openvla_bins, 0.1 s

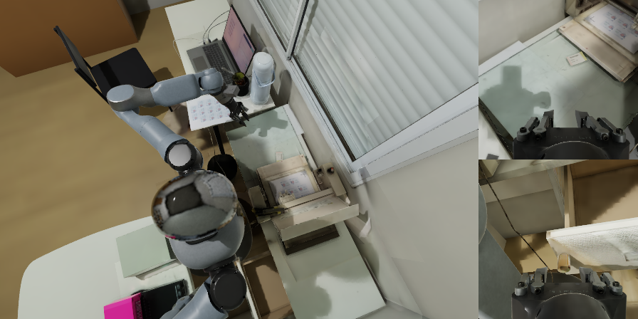R -58 556 1135, 53 -16 83, 35 94 -4, 50. L 37 -190 1156, 52 48 71, -40 87 -30, 34. Camera 1392, 0 -31 -95

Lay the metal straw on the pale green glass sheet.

129 129 128 128 129 128 123 119 107 130 129 126 125 86
